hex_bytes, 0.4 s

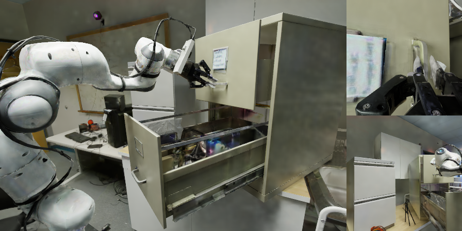R 177 50 744, 88 47 3, -45 85 -27, 12. Camera 590, -1 24 97, 100 5 0

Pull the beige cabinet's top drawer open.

83E859779800800800FFE
